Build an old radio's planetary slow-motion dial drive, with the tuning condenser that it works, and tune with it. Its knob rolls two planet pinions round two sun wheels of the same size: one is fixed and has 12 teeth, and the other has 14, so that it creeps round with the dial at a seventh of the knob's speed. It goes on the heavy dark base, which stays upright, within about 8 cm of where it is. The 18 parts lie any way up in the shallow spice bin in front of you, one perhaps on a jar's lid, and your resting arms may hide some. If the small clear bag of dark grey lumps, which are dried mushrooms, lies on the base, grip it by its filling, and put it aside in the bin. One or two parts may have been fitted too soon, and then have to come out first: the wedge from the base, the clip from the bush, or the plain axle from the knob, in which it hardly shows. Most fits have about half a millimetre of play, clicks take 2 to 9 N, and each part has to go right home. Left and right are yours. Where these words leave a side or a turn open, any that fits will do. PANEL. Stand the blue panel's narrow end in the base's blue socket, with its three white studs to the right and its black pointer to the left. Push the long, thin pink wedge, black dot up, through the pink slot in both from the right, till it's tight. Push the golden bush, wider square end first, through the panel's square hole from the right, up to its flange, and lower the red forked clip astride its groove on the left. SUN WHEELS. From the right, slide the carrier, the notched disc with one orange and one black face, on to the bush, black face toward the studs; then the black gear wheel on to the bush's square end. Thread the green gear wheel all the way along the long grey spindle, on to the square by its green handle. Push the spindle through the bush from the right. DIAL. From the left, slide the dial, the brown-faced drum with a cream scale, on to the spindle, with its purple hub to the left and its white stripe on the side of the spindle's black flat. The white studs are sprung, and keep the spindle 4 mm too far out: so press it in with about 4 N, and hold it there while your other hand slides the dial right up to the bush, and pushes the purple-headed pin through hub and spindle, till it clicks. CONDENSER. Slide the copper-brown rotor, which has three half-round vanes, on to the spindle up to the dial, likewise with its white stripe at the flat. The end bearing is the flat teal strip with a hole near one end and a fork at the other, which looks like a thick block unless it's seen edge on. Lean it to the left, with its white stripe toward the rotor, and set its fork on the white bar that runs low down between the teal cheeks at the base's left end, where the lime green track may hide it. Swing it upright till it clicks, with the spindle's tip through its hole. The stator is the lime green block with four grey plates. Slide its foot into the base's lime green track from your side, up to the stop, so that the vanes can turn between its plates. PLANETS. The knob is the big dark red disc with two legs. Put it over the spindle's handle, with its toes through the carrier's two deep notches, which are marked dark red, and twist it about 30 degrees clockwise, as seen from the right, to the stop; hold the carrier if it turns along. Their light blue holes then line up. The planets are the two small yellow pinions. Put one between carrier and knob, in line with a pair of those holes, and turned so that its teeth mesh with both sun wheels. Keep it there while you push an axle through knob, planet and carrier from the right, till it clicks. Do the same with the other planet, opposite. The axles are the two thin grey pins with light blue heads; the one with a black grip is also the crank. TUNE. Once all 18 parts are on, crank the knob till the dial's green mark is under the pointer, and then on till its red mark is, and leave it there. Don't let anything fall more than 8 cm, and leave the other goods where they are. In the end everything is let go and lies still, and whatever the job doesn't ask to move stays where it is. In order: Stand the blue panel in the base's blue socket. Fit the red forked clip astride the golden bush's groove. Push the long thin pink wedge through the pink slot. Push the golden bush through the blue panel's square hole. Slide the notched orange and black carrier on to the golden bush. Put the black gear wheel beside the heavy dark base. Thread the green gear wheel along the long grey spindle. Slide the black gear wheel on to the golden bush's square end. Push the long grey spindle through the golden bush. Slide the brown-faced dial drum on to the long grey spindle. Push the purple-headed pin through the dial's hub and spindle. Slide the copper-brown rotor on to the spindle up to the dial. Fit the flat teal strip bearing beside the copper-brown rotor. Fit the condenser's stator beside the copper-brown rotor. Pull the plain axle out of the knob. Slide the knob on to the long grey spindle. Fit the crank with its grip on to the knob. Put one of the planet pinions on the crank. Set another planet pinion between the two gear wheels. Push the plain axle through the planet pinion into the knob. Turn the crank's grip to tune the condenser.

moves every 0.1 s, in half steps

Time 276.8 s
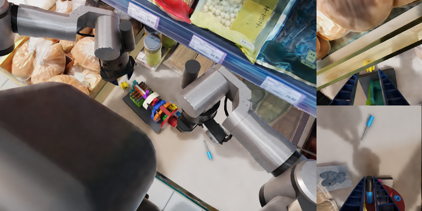C570 R524699307499600499429499430016e562618254 L466712350499600499586501551040e407615341

R494532492 L502518499
R489532488 L500506500
R484526484
R481520479
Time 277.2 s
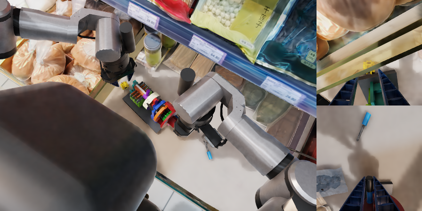C570 R523704306500600499429499430015e561620253 L466714350499600499586502552040e407617340

R483514482
R488508486
R493504493
R494502495
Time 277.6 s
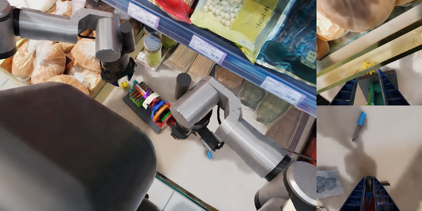C570 R521706304500600499429499430015e561621253 L466714350499600499586501551040e407617340

R495502496
R497502495
R497502495
R497502495
R498502497
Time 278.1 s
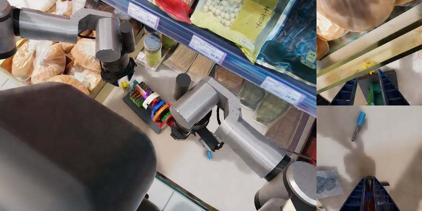C570 R521706303500600499429499430015e561621253 L466714350499600499586501551040e407617340

hold
hold
hold
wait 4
L500510500
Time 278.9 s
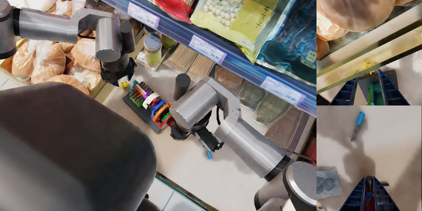C570 R520706303499600499429499430015e561622253 L466714350499600499586501551040e407617340

L500520500
L498526497
L498526497
L498522497
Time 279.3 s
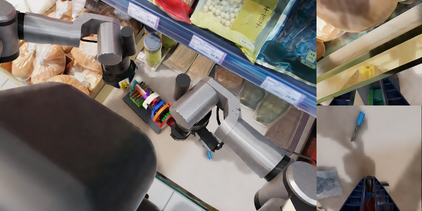C570 R520706303499600499429499430015e561622253 L466718350499600499586501551040e408619340

L497516499
L497510499500500500461
L497504499500500500461
L499502498500500500475
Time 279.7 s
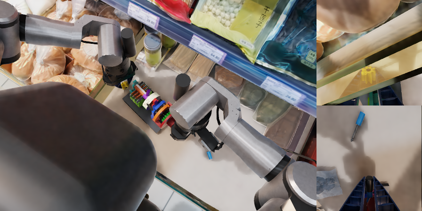C570 R520706303499600499429499430015e561622253 L466720350499600500586501551026e408620339

L499502498500500500475
L497502499500500500475
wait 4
R500500500500500500514
R500500500500500500506
hold
hold
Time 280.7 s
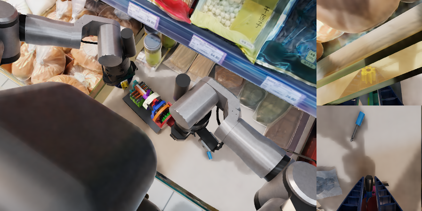C570 R520706303499600499429499430021e561622253 L466720350499600500586501551026e408620339

hold
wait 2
L498492497
L497484495
R501490502 L500452493
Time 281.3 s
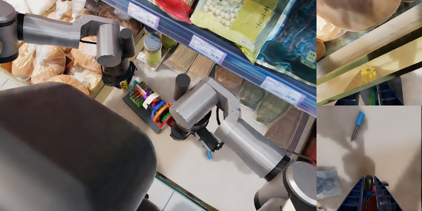C570 R520706303499600498429498430021e561621252 L466717349499600499586501551027e407619340

R501482502 L505426489502498499490
R509468496504506502500 L517402486505496494490
R518462488508510504500 L523390480506496491490
R539490469517520508500 L527382479506498491490
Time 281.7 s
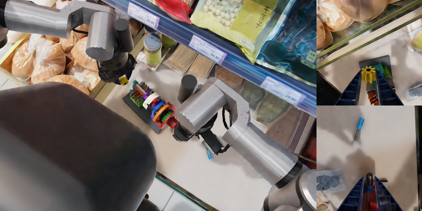C570 R523701301497600504425500434021e565619246 L469697345503600502584496554027e403609341

R551522453523528513500 L525384480507498493490e488464503
R560538435522530514500 L532388473509496489490e494472502
R559536438522532514500 L537394462510494486490
R558536436522532514500e512492358 L552416448513492484490
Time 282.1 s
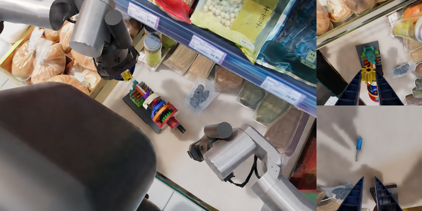C570 R534706292490596525413503452021e573617220 L476676338511599509580486558026e404603342

R558536436522530514500e501486366 L566438433517490479490
R554538434520530515500 L575470418520492477490
R555538438521530513500 L580492414522490475490
R538536460510520508500 L573510412519492478490e610548491
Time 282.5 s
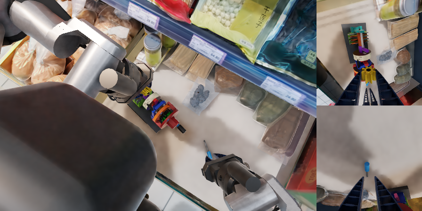C570 R544712283487590543405501469021e572613199 L490670324524594524570466562026e416605343

R517532479502510503500 L569518417519494478490e618548478
R506514501 L549520437513496484490
R502506499 L528516459509498492490
L512506485e532492493
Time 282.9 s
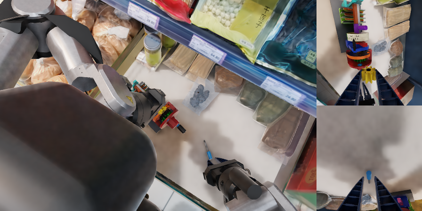C570 R546716280487589544404500473021e571615197 L501674311535587534562451562026e435613339

L502502496e512482499
L499498506
hold
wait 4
R499510506
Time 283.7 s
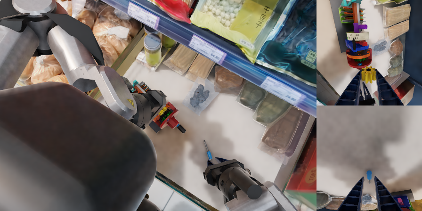C570 R546716280488589544404500473021e571615197 L501673311535587535562451561026e436611339

R498518511497498499500
R495520511
R496518512
R497518509
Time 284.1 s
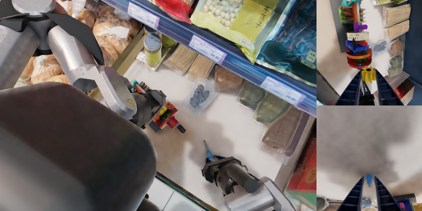C570 R545720283487589543404500473021e571619200 L501673311535587535562451561026e436611339

R497514507
R499508503500500500479
R500502500500500500480
R500500500500500500490
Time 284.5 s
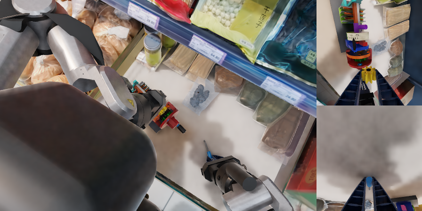C570 R545722284487589543404500473011e570620200 L501673311535587535562451561027e436611339

R500500500500500500490
R500500500500500500490
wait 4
R499492498 L502514499
R498484497 L502528496
R486458500503490501490 L502544492
R472438505503482501490 L503554493e507510495
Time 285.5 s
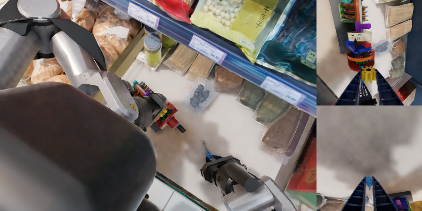C570 R543716283485589543405499469011e572616200 L502680311535587535562451561026e436614338

R455422519504468502490 L498542494e508498497
R438414526505454504490 L501524497
R435408532508452504490 L502510496
R435410532508452504490 L501504497
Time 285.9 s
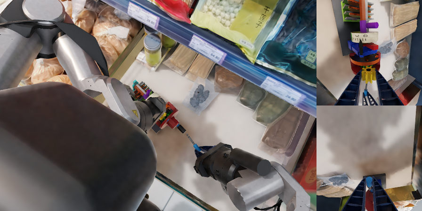C570 R530699287469587538420497440011e574609205 L502685311534587535562451561027e438614338

R437436543506468501490e503510539
R437458557504482499490e498538550 Le508482502
R447478543504490502490 Le508478502
R473490528
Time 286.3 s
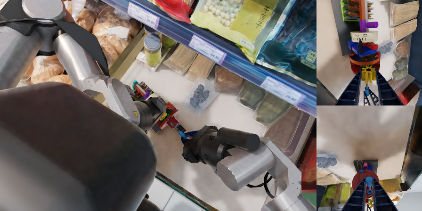C570 R519692296464586536428498431011e575612213 L502685310535587535562451561027e438612338

R492498510
R498498504
hold
hold
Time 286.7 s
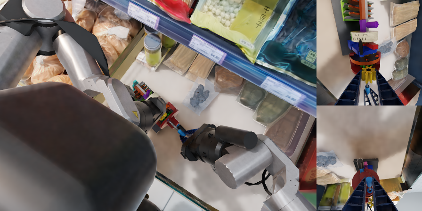C570 R518691296464586536428499431011e574613214 L502685310535587535562451561027e438611338

hold
hold
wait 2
L502504499
L503508498502502499490
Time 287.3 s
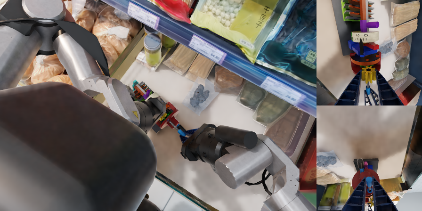C570 R518691297464586536428499431011e574613214 L502685310535587535562451561027e439611338

L504510499
L503512501
L504508502
L503508501
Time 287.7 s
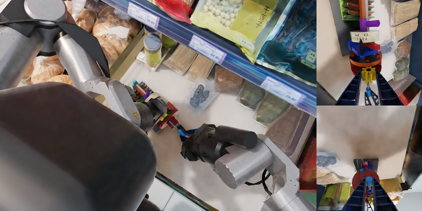C570 R518691296464586536428499431011e574613214 L502687311535587535562450560027e439612338

L504510502e506494498
L504510502e506494498
L505508504
L504508502
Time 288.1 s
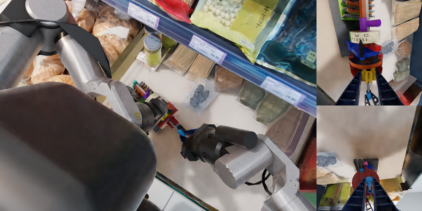C570 R518691296464586536428499431011e574613214 L503689311535587535562450560027e439612338

L501508502
R498502504502498503490 L503508501
R495502506505498504490 L503508501
R498502504 L503506501
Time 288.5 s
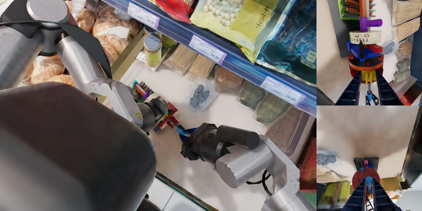C570 R518692297462585537429499430011e574614214 L503690311535587535562450560027e439612338

R496500501 L501506502
R493500505 L504508502
R493500505 L503506501
hold
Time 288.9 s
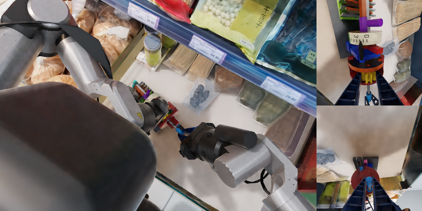C570 R517692298462585537429499430011e574614215 L504691312535587535562450560027e439613337

hold
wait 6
R497500502
R495500506
R491498508500502500490
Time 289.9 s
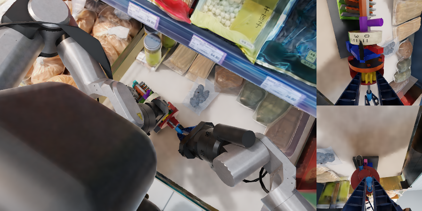C570 R516692299462585538428499430011e574615216 L504691312535587535562450560027e439613337

R490498510
R488498511
R488500511
R490500510
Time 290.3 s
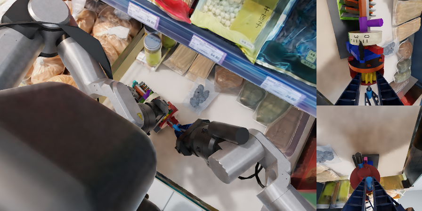C570 R514692301462585538428499431011e574617218 L504691312535587535562450560027e439613337

R493500507
R495500506 L500500500500500500514
R493500507
R493500507
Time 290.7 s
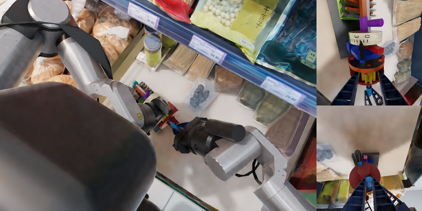C570 R513692302462585538428499431011e573618220 L504691312535587535562450560038e439613337

R495498506 L500500500500500500492
R495498506 L500500500500500500491
R493500507 L500500500500500500494
R495500506
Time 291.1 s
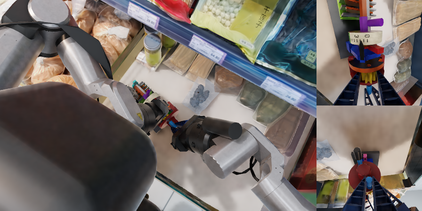C570 R512691304462585538428499431011e573619221 L504691312535587535562450560030e439613337

R495500506
R493500507
R495500506
R495500506
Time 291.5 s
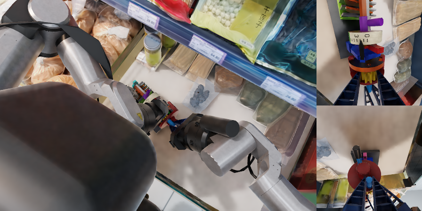C570 R510691305462585538428499431011e572619223 L504691312535587535562450560030e439613337

R495500506
R495500506
R498500504
hold
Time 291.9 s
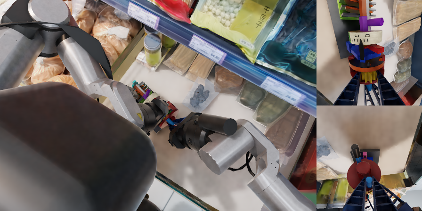C570 R510691305462585538428499431011e572620224 L504691312535587535562450560030e439613337

hold
hold
R498500501499500498514
R498500501499500498506
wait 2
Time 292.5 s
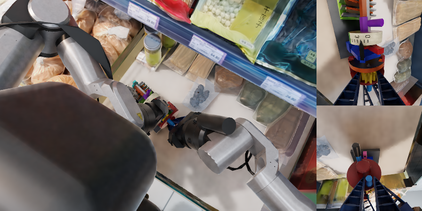C570 R510691306463585537428499431017e572620224 L504691312535587535562450560030e439613337

hold
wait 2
L496492498
L493482493
R505492497 L489466483495504503500
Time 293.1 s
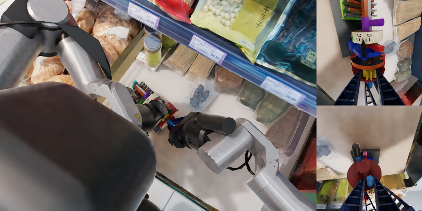C570 R510691305463585537428499431017e572619224 L502689310535587534563452560030e439612338

R507484493 L486456473490510510500
R516460484 L500478468471522525500
R525442476 L514504464455532538500
R525450483525490483500 L516508484454534532500
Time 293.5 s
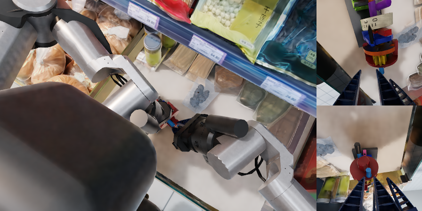C570 R514683302465585540429504430017e574614219 L501687301518598505584482552030e437605340

R517466489548482467500 L509510489451538524500e485520503
R499514481548480467483 L481498530463540506500e437526514
R495554482546480468483 L461482560472544488500
R490590478538484474500e454594422 L443480573480550489500
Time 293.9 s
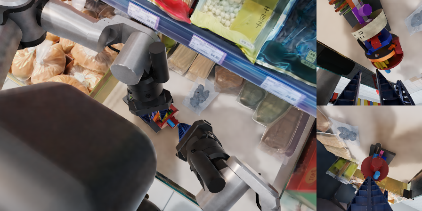C570 R516686303478572566446548430000e571618206 L496686308511596475598493519030e425608342

R488608479533486477500e436608420 L441480562484560494500
R491620480525492483500 L439500546485560479500
R495620486525492483500 L435520537482556464500
R485596513515496490500 L424522545496548459500e383530485
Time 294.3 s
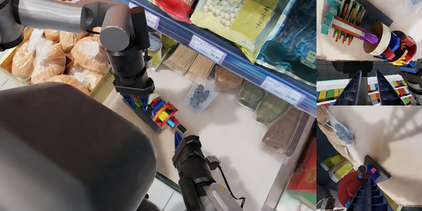C570 R514708302482559579461569439000e558638194 L483687317515591461593473474030e408609341

R475572539505500497500 L426512558511544449500e372512476
R477530545 L426498570527534448500
R489516527 L426488577538524450500
R496506512 L432482578544520451500
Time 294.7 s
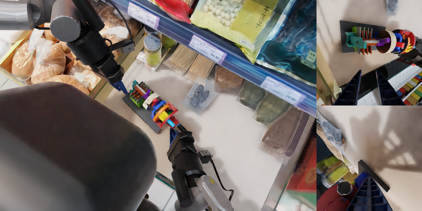C570 R511715308482557580462571441000e552646198 L469685332542587474565451442030e382605334

R498502504 L433482572542514452500
L448488552529508468500
L460496534518504483500
L484496516508502490500e480498482
